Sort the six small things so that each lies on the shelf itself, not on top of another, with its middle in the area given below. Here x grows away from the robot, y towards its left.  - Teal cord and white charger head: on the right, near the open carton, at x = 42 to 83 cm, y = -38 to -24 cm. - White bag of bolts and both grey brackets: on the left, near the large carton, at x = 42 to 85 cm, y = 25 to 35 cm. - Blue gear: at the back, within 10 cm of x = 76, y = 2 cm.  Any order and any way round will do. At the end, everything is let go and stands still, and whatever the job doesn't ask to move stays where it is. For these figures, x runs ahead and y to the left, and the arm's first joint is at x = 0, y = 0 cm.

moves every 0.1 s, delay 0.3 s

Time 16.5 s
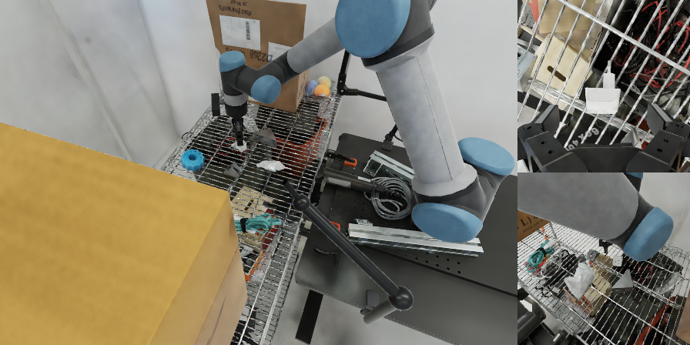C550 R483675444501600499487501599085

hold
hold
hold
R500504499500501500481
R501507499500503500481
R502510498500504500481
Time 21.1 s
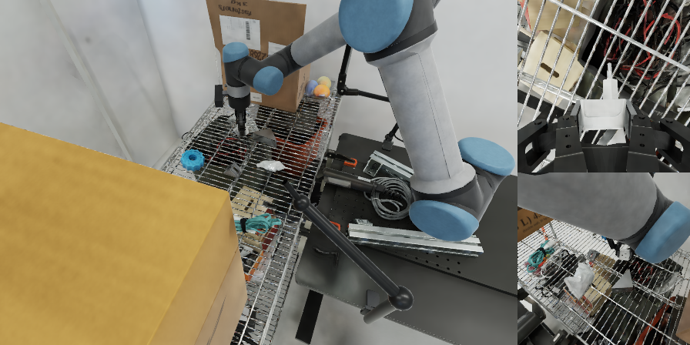C550 R486672450501600500491501600037

hold
R504503517502507500490
R514507557505524499490
R527511595509540499490
R532514604509544499490
R527513584507536499490
R520510556505524499490
R512508531502513499490
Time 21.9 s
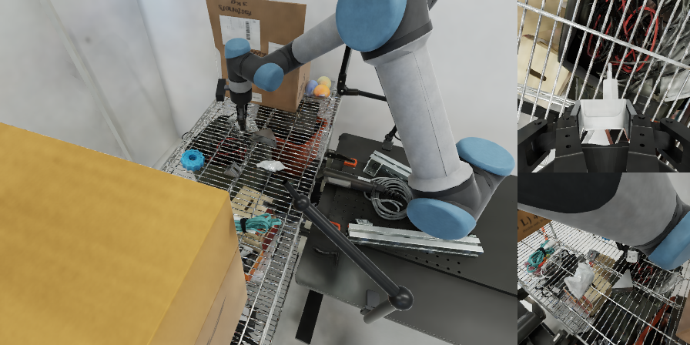C550 R488672461501600503506497600037

R506506515501506500490
R503506506
R502505502
R501505500
R501504499
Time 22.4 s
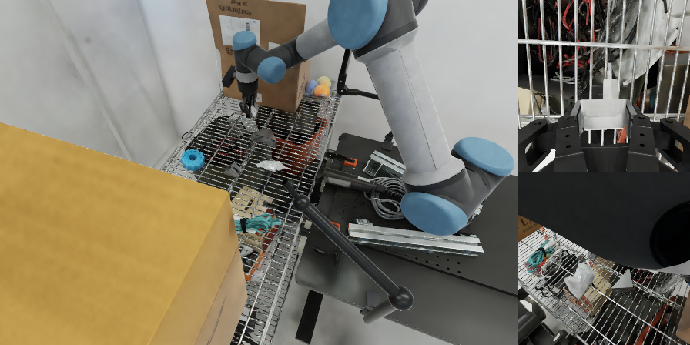C550 R493673479503600508531491595037

R500503498
R500502498
R500501498
hold
hold
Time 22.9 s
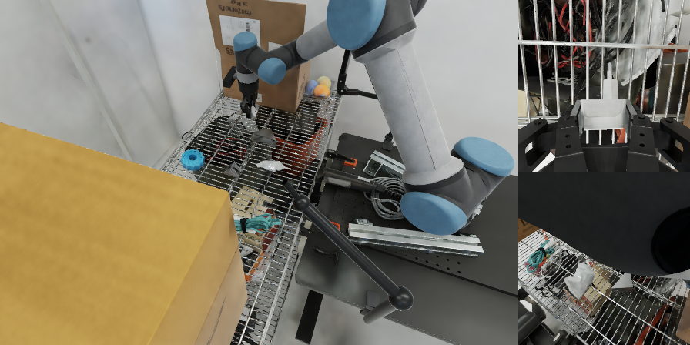C550 R493675480502600508532491594037

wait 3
R499504500
R499510500
R499512500
R499517500
R500520500
R500518499
R500519499
R500520499
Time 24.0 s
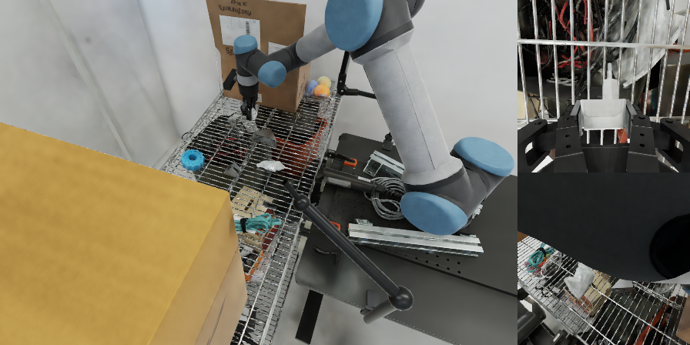C550 R493677479502600508531491595037

R500518500
R500514500500500499537
R500510500500500499537
R500507499500500499537
R500505499500500499537
